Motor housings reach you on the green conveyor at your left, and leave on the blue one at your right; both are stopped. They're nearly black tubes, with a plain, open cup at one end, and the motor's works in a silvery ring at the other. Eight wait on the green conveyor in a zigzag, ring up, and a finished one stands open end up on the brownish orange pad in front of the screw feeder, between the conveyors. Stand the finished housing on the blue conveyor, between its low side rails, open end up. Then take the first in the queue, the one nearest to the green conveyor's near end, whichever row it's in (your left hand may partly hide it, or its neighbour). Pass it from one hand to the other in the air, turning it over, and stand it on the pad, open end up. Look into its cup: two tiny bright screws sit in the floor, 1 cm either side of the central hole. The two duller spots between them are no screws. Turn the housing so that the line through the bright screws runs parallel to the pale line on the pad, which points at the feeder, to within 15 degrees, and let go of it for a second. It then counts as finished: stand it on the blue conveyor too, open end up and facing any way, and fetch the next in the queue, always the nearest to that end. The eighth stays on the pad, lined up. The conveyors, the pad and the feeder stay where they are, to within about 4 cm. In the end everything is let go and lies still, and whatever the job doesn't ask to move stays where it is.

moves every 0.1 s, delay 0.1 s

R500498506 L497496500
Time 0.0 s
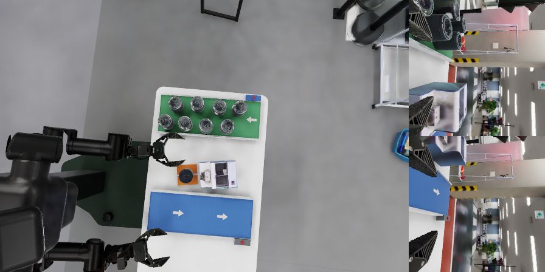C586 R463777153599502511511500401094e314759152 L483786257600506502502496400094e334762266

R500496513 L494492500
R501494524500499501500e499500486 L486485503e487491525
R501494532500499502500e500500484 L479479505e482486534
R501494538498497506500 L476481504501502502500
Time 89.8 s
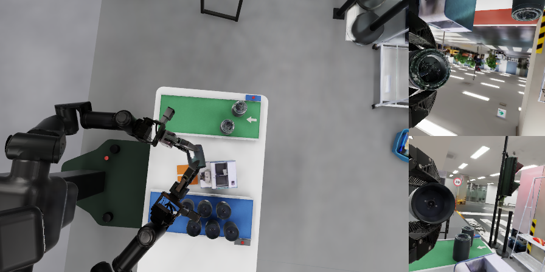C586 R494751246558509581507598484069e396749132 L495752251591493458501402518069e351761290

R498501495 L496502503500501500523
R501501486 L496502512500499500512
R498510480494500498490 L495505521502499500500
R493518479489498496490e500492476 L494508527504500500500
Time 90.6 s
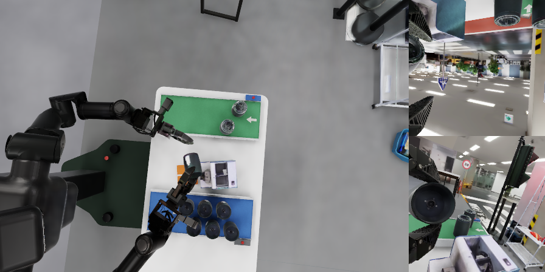C586 R490761238556524579516591461069e396745121 L493757260589500455502400504094e350756298

R491518491481496493490 L506510515517501502500
R490518492482496493490 L507508514516501501500
R491519492481496493490 L509508514516501501500
R492520492481497493490 L509507513517501501500
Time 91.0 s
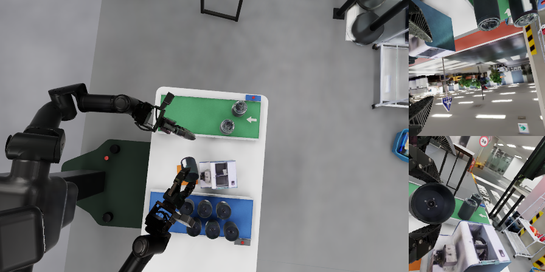C586 R486769234554541573526575439069e399741118 L495761265588513455504402480094e353752305

R493519494482497493490e505495501 L510506512517501500500
R492520494482496494490 L510506511516501500500
R493519496482496494490 L510507510516501501500
R494518497482496493490 L510507510516501501500
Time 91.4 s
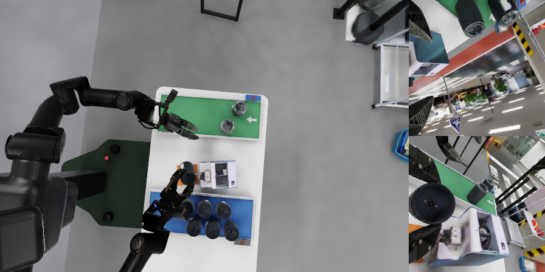C586 R483779230555555563535553423069e401738118 L498765269587524458504410457094e358748310

R494519498482496493490 L510507509516501501500
R494520498481496493490 L510508509517501501500
R495521498481496493490 L511507508517501501500
R497522498482496493490 L511507508516501501500
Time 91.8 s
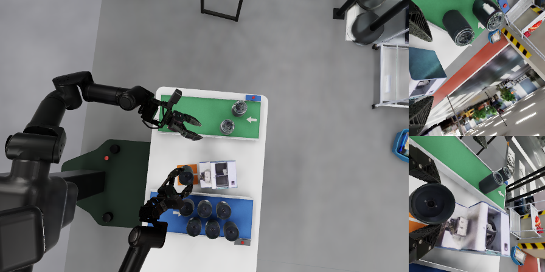C586 R480788229558565549543527414069e405736121 L502769273586535464505423436094e363744315

R498521498484496494490 L511507508516502501500
R498520498485497495490 L511507508516502501500
R500518499490498496490e501505514 L512506508516501501500
R499517500494499498490e498507510 L512507507516501501500
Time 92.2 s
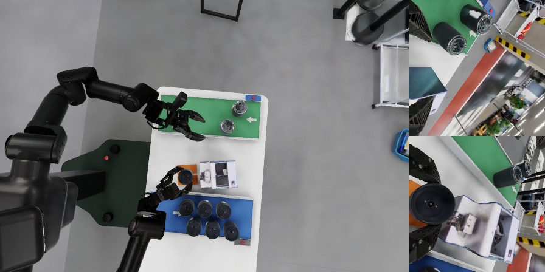C586 R479796228561570537549504413069e408735127 L506773276585545471504440420094e369740318

R499518499 L512507507516502501500
R500516500 L512507507517502501500
R500515500 L512506507517501501500
R500513500 L512506506516501501500
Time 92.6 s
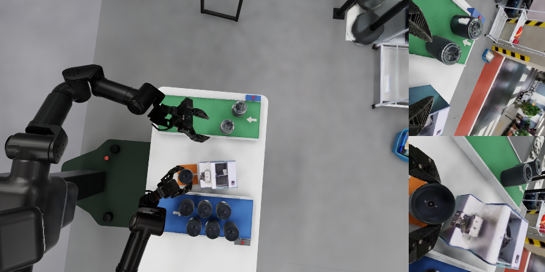C586 R479803227561571535549500413069e407737129 L510777279583552482503462408094e376737319

R500511500 L513506506516502500500
R500509500 L513506506516502500500
R500505501500500499526 L512506506514501501500
R499506500500500500526 L511505505512501501500
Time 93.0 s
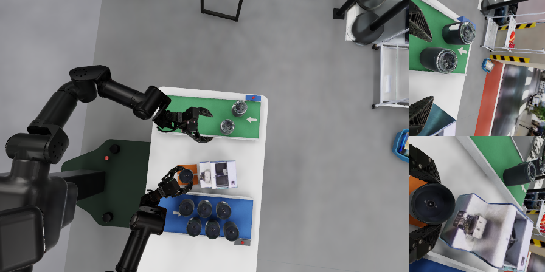C586 R479806227562571535549500413070e407738130 L514781281583556492501485401094e383735319

R498505500500500501523 L511504505509500500500
R500501500500500500512 L509504503506500500500
L506503502503500500500
L506501502502500500500
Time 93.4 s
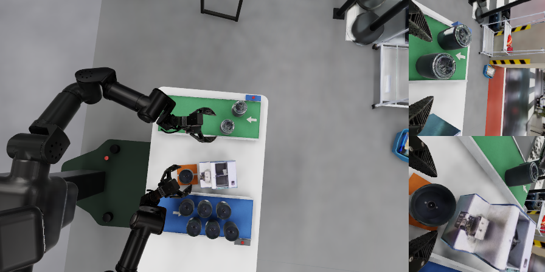C586 R479807227561571535549500413094e406738130 L517783283582557499500497400094e388735317

L506502503
L506502502501500500500
L506502502
L506502501
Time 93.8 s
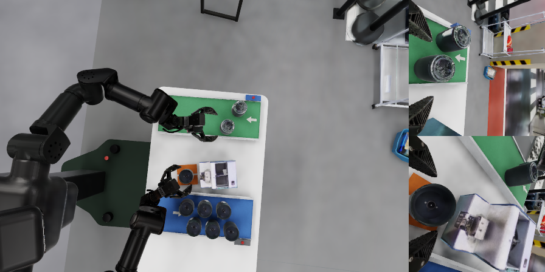C586 R479807228562571535549500413094e406738130 L519784284582557500500499400094e389736316

L504501501
L502499501
L502498500
L502498500
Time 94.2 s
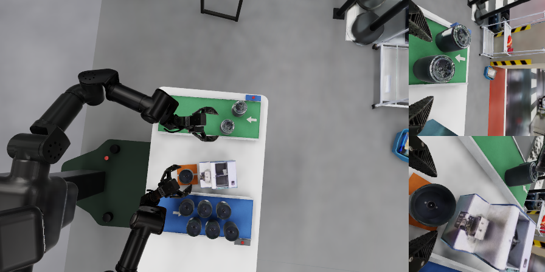C586 R479807228562571535549500413094e406738130 L520785284582558500500500400094e390736316

L502498500
L502498500
L502498500
L501498501
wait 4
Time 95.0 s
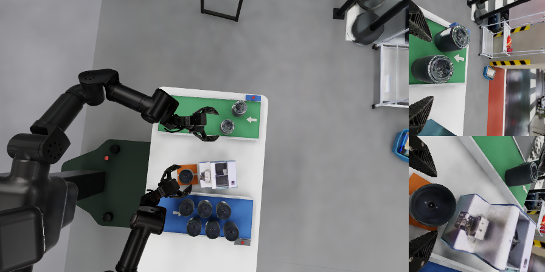C586 R479807228562571535549500413094e406739130 L520785284582557500500499400094e390736315

R500501500500501500460 L500501500
R500501500500501500460 L501502500
R500501500500500500460 L503505500
R501500499500500500460 L505507499
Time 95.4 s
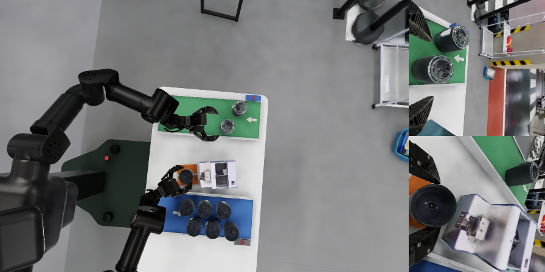C586 R479808228562571534549500413072e406739130 L521785284582557500500499400094e390736315

R500494498500500500460 L507509498
R500487496500500500460 L508509498
R498475491500500500460 L508510498
R497466487500501500490 L508509499
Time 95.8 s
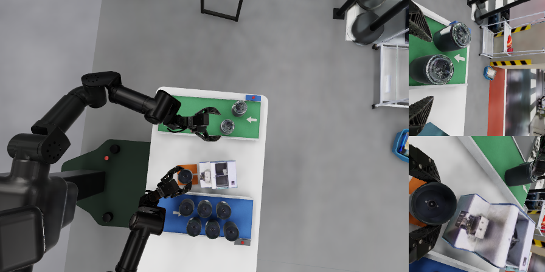C586 R478805226561571534549500413069e406738128 L523789284582557500500499400094e392738313

R498468488 L506507499
R493472485501503498490 L507507499
R486475479501504499490 L509509498
R489485486 L506507498
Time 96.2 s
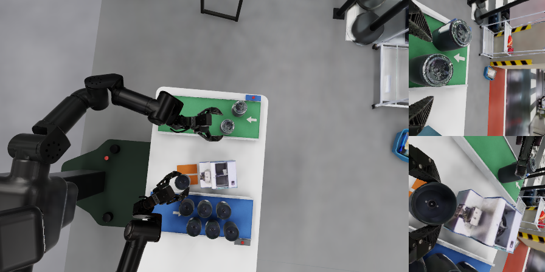C586 R474794220562571532546499411069e406735122 L526792284582557500500499400094e394739311

R488490485500503500490 L506507498
R481492478500504500490 L508507499
R476494475501504500490 L507508498
R477497473500504500490 L507507498
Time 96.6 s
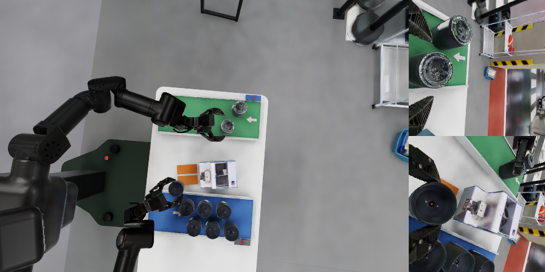C586 R468790213564571530542500409069e401735114 L529795284582557500500499400094e396740309

R478499473500504500490 L506506499
R481498471501505500490e475505476 L505505498
R485499468500505500490e474503476 L505504499
R488499466500504500490 L505504498
